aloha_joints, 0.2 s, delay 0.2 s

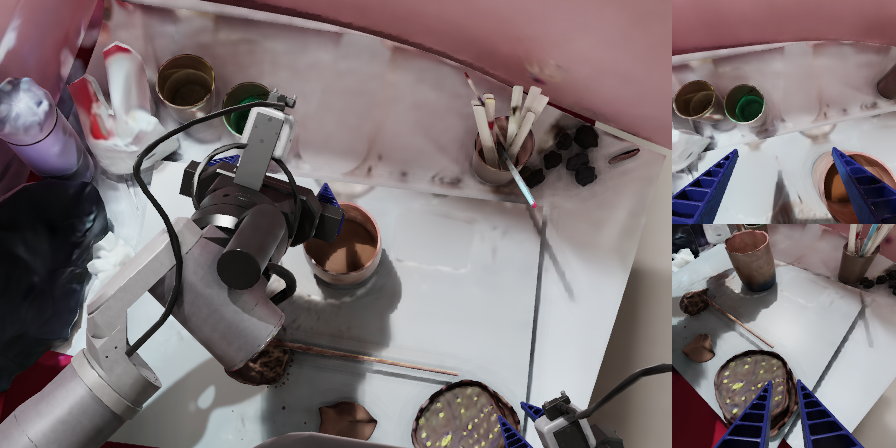R joints 6 -59 50 -107 44 7 -12, 236 -170 76, 58 53 -62, 64 -77 -7, 26. L joints -17 17 -30 -99 -2 64 59, 441 106 120, 64 -9 -76, -17 -99 -2, 95. Camera 127 0 1230, 24 4 -97, 15 -99 0
[-0.299, 0.296, -0.517, -1.733, -0.041, 1.110, 1.023, 0.92, 0.106, -1.027, 0.881, -1.874, 0.768, 0.118, -0.202, 0.25]

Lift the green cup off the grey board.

[-0.395, 0.207, -0.514, -1.556, -0.238, 1.169, 0.702, 0.93, 0.106, -1.027, 0.881, -1.874, 0.768, 0.118, -0.202, 0.25]
